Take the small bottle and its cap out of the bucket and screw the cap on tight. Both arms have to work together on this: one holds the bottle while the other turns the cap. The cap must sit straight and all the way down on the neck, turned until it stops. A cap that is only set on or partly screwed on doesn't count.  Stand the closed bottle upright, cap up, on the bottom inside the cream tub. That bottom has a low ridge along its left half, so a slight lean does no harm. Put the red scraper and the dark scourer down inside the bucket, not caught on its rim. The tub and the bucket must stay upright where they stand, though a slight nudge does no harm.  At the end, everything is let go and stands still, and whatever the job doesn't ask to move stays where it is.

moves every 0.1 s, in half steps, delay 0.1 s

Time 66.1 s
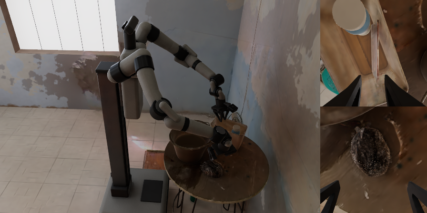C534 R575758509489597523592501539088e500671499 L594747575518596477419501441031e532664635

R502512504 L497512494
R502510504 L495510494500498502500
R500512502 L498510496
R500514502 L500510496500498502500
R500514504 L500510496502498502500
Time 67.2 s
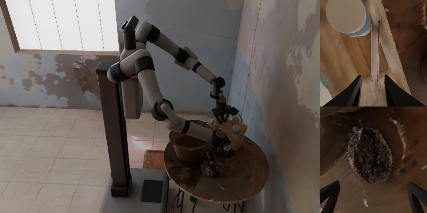C534 R575764510489597523592501539088e502675502 L594750573517596479421501439031e532666631

hold
hold
hold
L502514496
L503530490
L501536486498500502495
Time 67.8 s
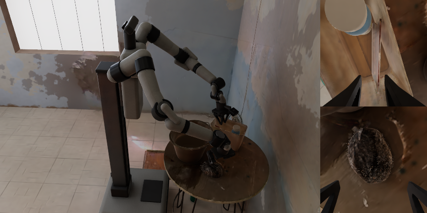C534 R575764510489597523592501539088e502675502 L594752574517597481421501439031e532666629

L502532482496500502495
L506526483
L505526485
L503528486
L503530486
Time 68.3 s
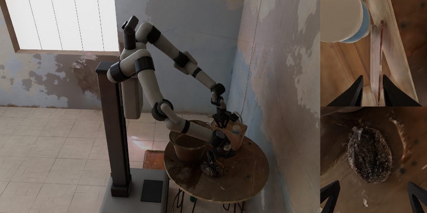C534 R575764510489597523592501539088e502675502 L595762572516597480421500439026e531669622

L501516488498500498491
L499502488498500498491
L504498496500500498485
L504496496498502498488
L501494492498502500491
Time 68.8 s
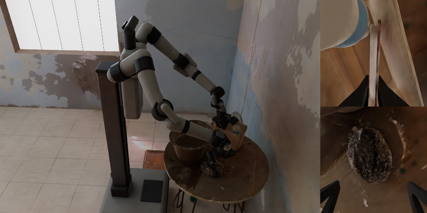C534 R575764510489597523592501539088e502675502 L595764571516597481421500438007e531670619

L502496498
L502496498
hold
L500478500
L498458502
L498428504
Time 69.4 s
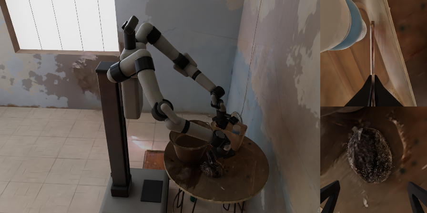C534 R575764510489597523592501539088e502675502 L594761570515597479421499439003e531668621

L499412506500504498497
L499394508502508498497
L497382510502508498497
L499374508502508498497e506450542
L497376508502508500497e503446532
